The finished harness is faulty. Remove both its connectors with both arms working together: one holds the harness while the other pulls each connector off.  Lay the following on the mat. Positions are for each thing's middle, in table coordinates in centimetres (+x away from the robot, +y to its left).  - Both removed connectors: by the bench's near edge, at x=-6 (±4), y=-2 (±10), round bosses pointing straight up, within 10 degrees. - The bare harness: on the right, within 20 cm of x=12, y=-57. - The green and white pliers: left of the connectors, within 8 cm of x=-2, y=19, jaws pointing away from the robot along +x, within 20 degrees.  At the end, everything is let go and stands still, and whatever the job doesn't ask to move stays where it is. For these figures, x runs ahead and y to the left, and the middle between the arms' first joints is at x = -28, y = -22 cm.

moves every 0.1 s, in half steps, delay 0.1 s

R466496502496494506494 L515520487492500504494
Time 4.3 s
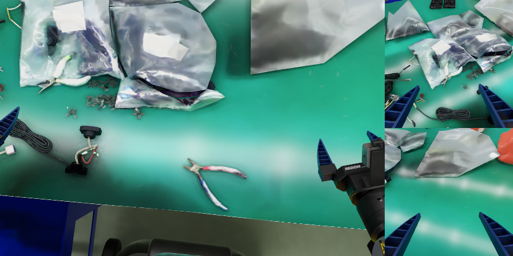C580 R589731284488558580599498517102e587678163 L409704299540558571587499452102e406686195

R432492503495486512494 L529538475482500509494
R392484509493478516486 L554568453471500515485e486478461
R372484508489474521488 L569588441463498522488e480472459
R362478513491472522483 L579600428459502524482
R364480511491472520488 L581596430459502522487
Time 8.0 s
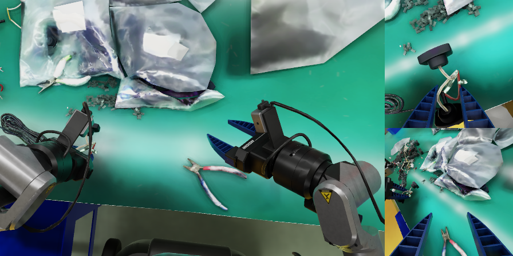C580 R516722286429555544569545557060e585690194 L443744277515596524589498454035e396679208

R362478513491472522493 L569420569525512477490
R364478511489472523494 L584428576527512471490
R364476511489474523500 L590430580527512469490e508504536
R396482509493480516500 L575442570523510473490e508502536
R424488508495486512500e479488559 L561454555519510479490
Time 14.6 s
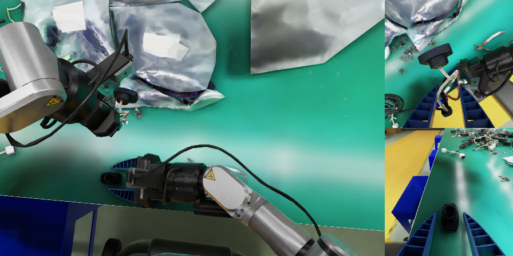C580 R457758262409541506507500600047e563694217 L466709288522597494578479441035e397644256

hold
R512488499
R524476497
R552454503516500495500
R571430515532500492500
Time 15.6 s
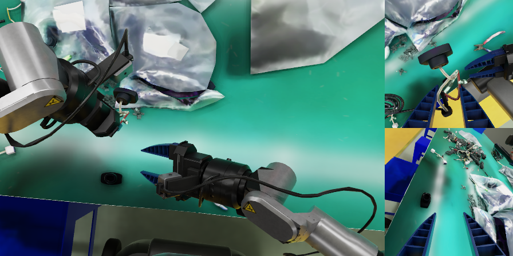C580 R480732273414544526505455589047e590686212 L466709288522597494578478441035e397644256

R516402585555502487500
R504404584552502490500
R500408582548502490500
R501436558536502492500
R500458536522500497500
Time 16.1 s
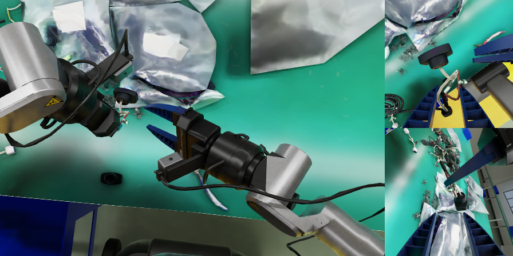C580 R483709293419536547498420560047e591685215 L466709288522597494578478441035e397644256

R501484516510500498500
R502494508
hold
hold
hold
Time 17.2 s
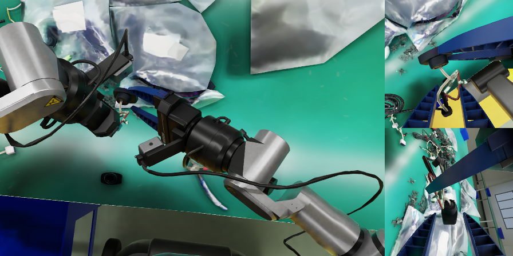C580 R475709301420534549497416554047e582688221 L466709288522597494578478441035e397644256

R488506507
R494502500
hold
hold
R500502500500498500460
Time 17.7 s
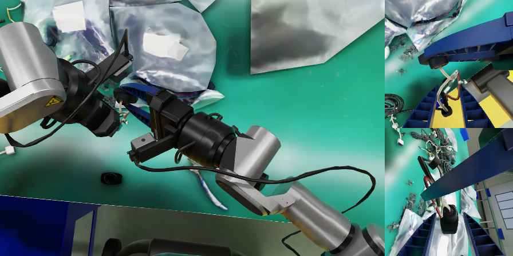C580 R471710303419534549497416554047e578688223 L466709288522597494578478441035e397644256

R500502500500498500460
R502502502500500500467
R500502500500500500471
R500502500500500500471
R502502500500500500471
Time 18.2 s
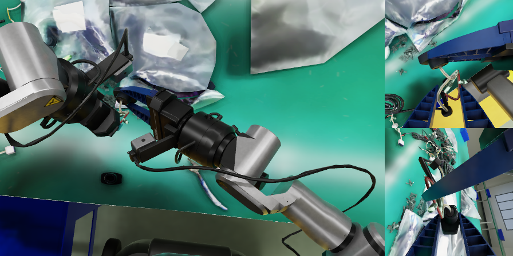C580 R471710303419533548497415553030e579688224 L466709288522597494578478441035e397644256

R504506506
R507510514
R509514520
R511516523
R509514522
R507510520
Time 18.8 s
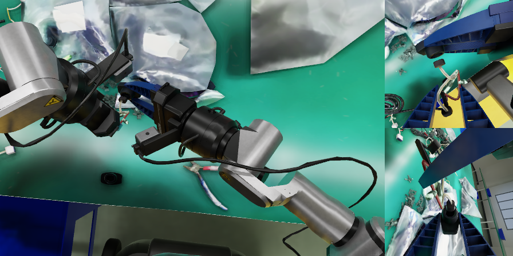C580 R473713307419533548497416554030e580686226 L466709288522597494578478441035e397644256

R502506510
hold
R498498498
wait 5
R502520498490500502490 L498502498502504500490
R504544494478500505490 L496502496502508500490
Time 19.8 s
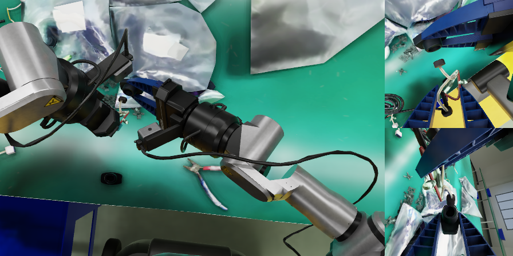C580 R473715308419534548498416555030e581685229 L466709287522597494577479440035e397643256

R509582478462500506490 L490504492502516498490
R508604462450500508490 L485506489504524498490e486466491
R507600430446500507490 L479508487504530500490e484458491
R503582406446502507490 L473508485506534502490
R494568384444502511490 L477508483506534500490
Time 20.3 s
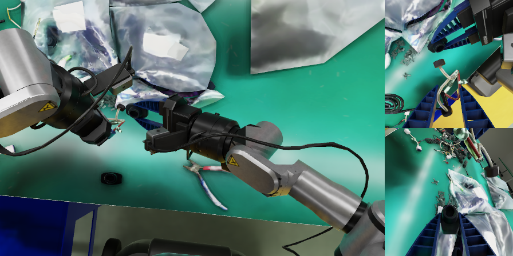C580 R474735297416543533504444583030e582682231 L462711285521597492562481424035e394638254

R494564376445500513490 L477510481504534498490
R494562376447500513490 L477510483504534498490e487476487
R496564382446500511490 L477510483504534500490e487472489
R495562406458500508490 L477508485504532500490
R497560436470502505490 L483506487504528498490
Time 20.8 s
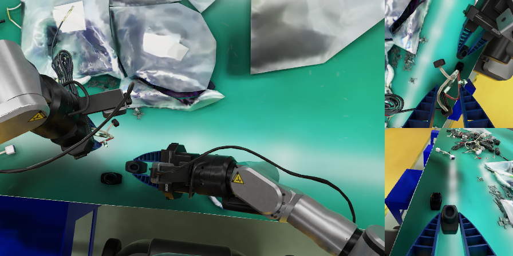C580 R472750267411544511507490599030e582688221 L456713280519598490533484407035e391634250

R501544470484502503490 L488506491502518500490
R502530492 L494504494502510500490
R500512502498502500519 L496502498e498484498
R500504500498502500519 Le500482500
R502500500498502500515
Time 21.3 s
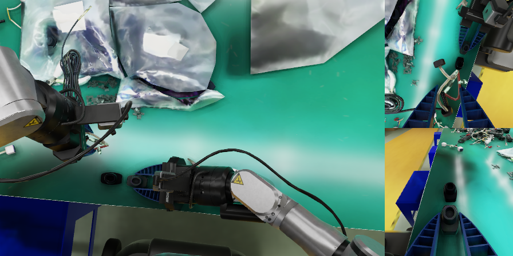C580 R472758261410543507508499600038e577691217 L454714278518598489521486403035e390632249

hold
hold
hold
hold
R512488499 L506502498500506500490
R526476499500498500500 L510506496502512500490
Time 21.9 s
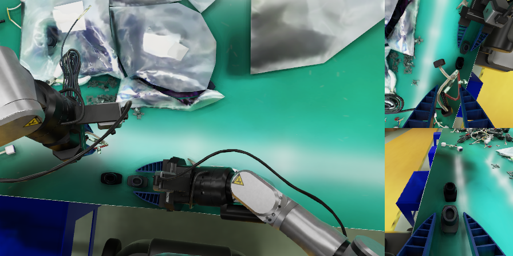C580 R473758261410543507508500600047e579690218 L454714278518598489520486403035e390632249

R551452518506488492500 L523514487504526500490
R570432537509480484500 L535520480504538500490
R579416560515472477500 L545524474506548498490
R583416564515468473500 L549526474508554498490
R584414574519468473500 L551528470506556500490e536518536
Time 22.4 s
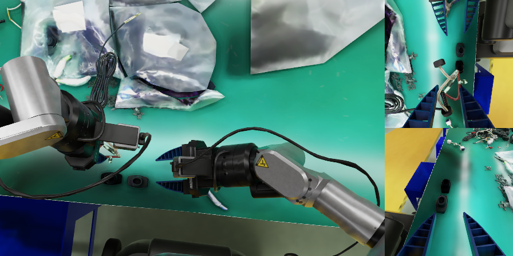C580 R488744267416555496492496600047e592678228 L461719275516598489488491401035e394636254

R582414576517468475500 L551528472506556500490e542516538
R580414576515468475500 L551526474508556498490
R580416580517470473500 L551526472508556498490
R550430576517470473505e469436568 L545526474506550500490
R522442573517470473505e443442571 L541524476506544500490
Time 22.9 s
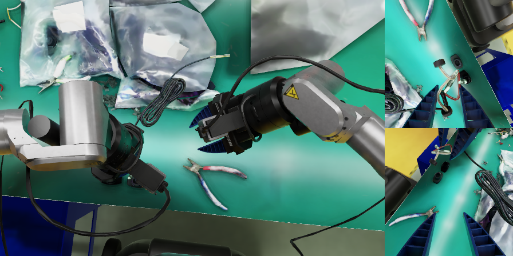C580 R509724285436574482461489592047e594658247 L474726268511599489441498419035e404642262

R485466553511478481507 L527516485504530500490e531496523
R468486538507486488505 L516508489502518500490e523484519
R479500513504492494500 L506502498502508500490
R492498504e490486510
Re500488504
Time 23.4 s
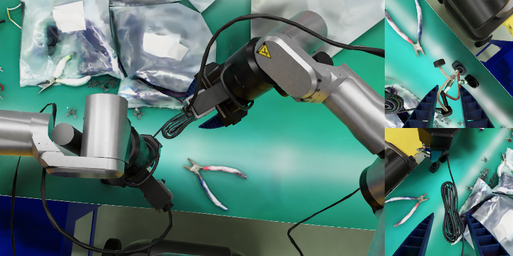C580 R507718294448583479447488584055e583650258 L479729265509599490427500432035e410642267

hold
hold
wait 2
R486522497498500502495
R470546495496500502495
R467556490
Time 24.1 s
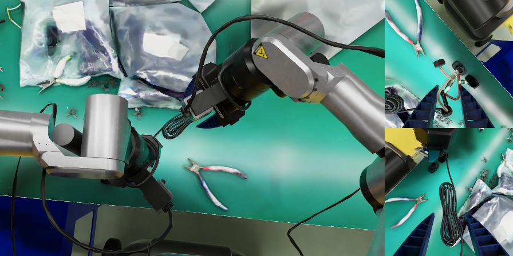C580 R506719295448583479447487584053e582650258 L479729265509599490426500432035e410642267

R471550489498502502500
R486528493
R498512496
hold
hold
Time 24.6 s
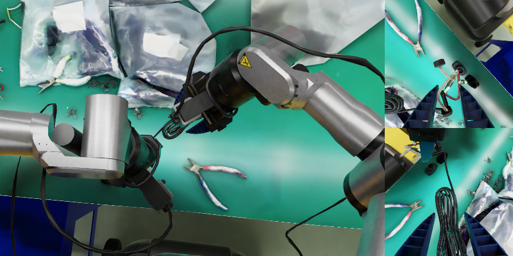C580 R500728293447582478447488584051e578655258 L479729265509599490426500432035e410642267

hold
R500502500500500500460
R500502500500500500460
R500502500500500500463
R500500500500500500471
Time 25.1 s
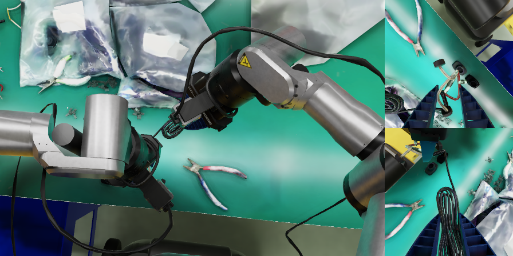C580 R500728293447582478447489584029e578655258 L479729265509599490427500432035e410642267

R500500500500500500471
R500500502500500500471
L500500498500500500522
L500498500500500500522
L500488502500500500519
L498478506
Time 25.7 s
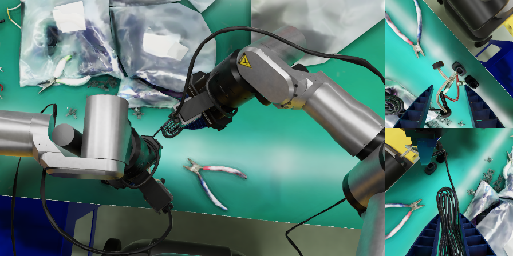C580 R500728293447582478448488584029e578655258 L480728265510599489426500432054e410641266

L481462517502494502500e486454497
L467450528502486502500e471440489
R528502495498506500490e530488493 L438460553506470502500
R556504491498512498490e557488481 L417476568508456500500
R601510487498522494490 L398494577508446500500
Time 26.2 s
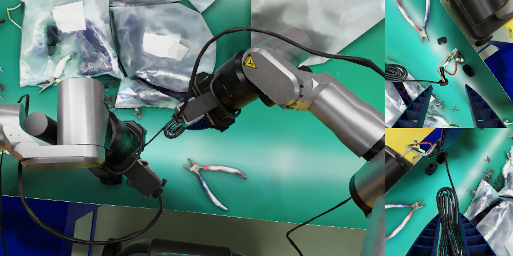C580 R504728293446582479450489586029e582654256 L471719272511599493437502422056e403632263

R623510480496526496490 L392504583508442500500
R637514477496528496490 L394524583508442500500
R633512478496530498490 L400540583508442500500
R633512478494530498490 L402556579506442502495
R635512477494530496490 L404564579506442502495e489536486
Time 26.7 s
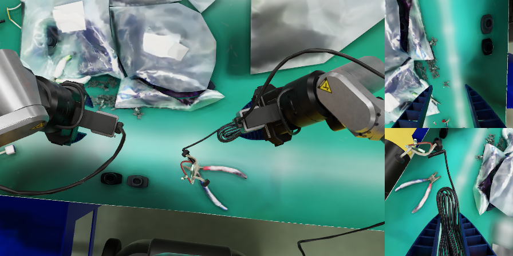C580 R535730289445583490472493596029e604650242 L447724294513599507483510402055e391629251

R631522480496530496490e552494425 L406568577506442500494e496544492
R629532480496528496490e539504430 L408568577506442498500
R625550480494530496490 L409564574506446500500
R621562482496530496490 L413560572506448502500
R617570480496530496490 L436546549504462502500
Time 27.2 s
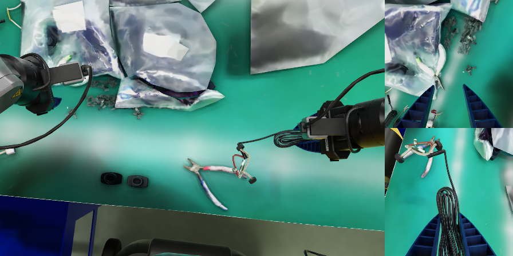C580 R568738285446584501497497600029e615649226 L424740315508598519533516407049e392638251

R617570480494530496490 L457530530502476502500
R595568485494524496490 L479516513502488500500
R574566488496518498490 L490506502
R534552494498510500490 L494502496
R512540495 L494500498
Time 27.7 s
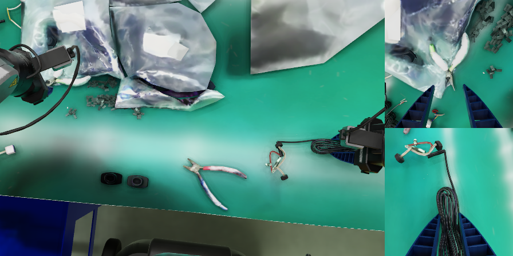C580 R592755281449586509517500599029e614656222 L417745321505597522547518413049e394643253

R498518500500500500521 L494500498
R500504500500500500521 L494500498
R500500500500500500517 L496500500
hold
hold
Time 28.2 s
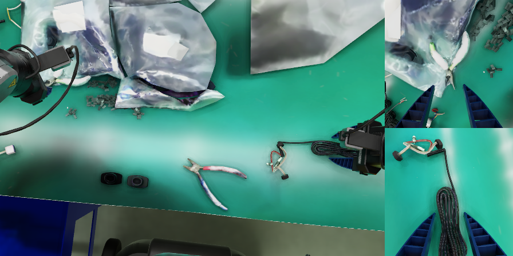C580 R592759281449586509518500598049e612658223 L417745321504597522547518414049e394643253

hold
R510486498 L498518502500500500488
R518470495 L500536506500500500488
R536440494500502500509 L502556508498500500487
R548418490500500500509 L503568512498500500492
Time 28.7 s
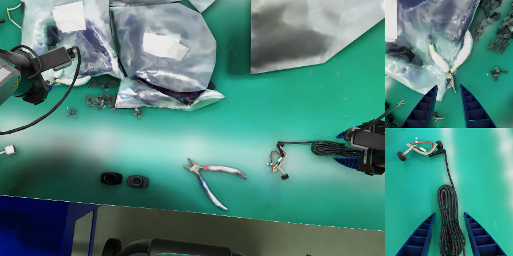C580 R595754281449586509518500598050e614656222 L416749322504597522547518414036e396646254

R544430494500500500507 L502554508
R530454495 L502534502
R514478497 L500514502
R504492502 L502506500
hold
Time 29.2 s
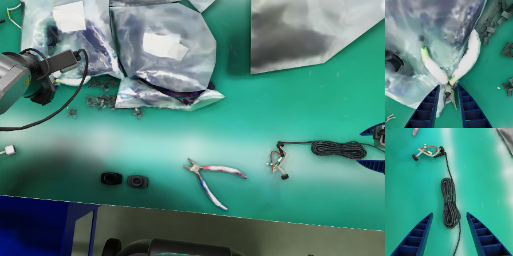C580 R603742279449586509518500598058e618648219 L416759324504598522547517414031e401653256

hold
hold
L502502500500502500470
L502502500500502500470
L502500500500500500485
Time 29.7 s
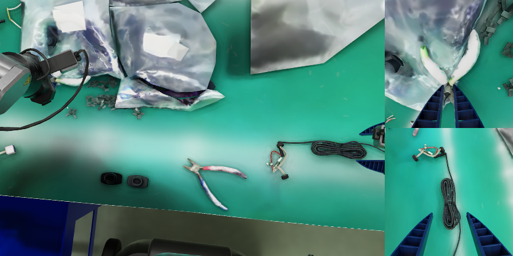C580 R603742279449586509518500598058e618648219 L417759324504598522547517413016e401653256

L500500500500500500486
L500500500500500500486
L502482498
L502466498
L496454504
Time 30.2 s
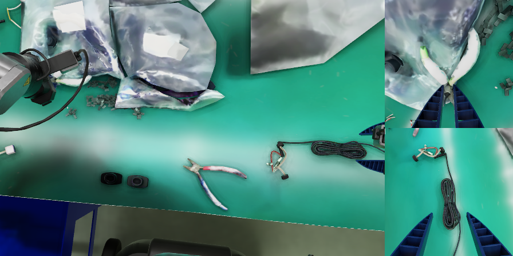C580 R602741279449586509518500598058e618648219 L417757323504598521547517414015e400652256

L496454504
L500470504
L500488502
hold
hold
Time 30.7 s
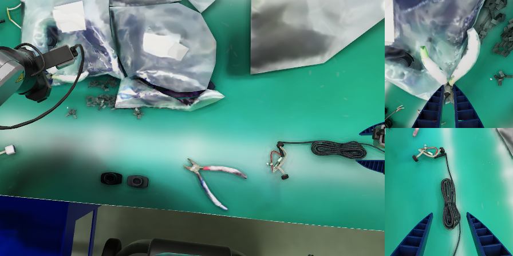C580 R602741279449586509518500598058e618648219 L417751323504598522547517413015e397647255

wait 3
L500494490500518500490
L501490480500538500490
L496488468500554500490
L498484458500568500490
L496484456500570500490
L496484456500570498490
